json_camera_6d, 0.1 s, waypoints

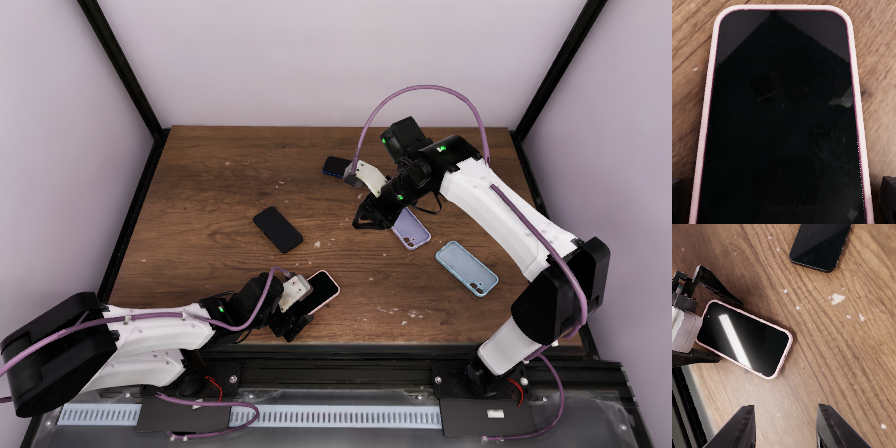R 50 -9 751, -57 42 71, 44 -57 69, 26. L -90 188 869, 53 4 85, 62 66 -42, 88. Camera 845, 1 -54 -84
{"right": {"position": [0.050, -0.009, 0.751], "rotation": [-0.690, -0.710, -0.143, 0.441, -0.569, 0.694], "gripper": 0.026}, "left": {"position": [-0.090, 0.188, 0.869], "rotation": [0.578, -0.750, -0.323, 0.621, 0.660, -0.422], "gripper": 0.088}}

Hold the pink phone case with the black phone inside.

{"right": {"position": [0.050, -0.010, 0.751], "rotation": [-0.690, -0.709, -0.146, 0.446, -0.575, 0.686], "gripper": 0.026}, "left": {"position": [-0.089, 0.188, 0.871], "rotation": [0.570, -0.755, -0.325, 0.623, 0.655, -0.428], "gripper": 0.088}}
